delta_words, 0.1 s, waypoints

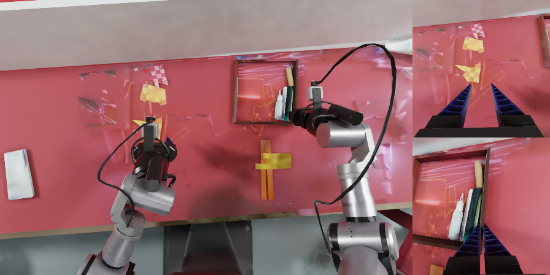R 332 950 191, -15 87 47, 99 13 7, 9. L -142 866 80, -3 82 58, 100 3 2, 50. Camera 964, 1 100 10, 100 -1 0

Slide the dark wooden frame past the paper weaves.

R left 31 near 1 cw 2 close 4 L right 14 down 7 away 21 tipaway 0 close 12
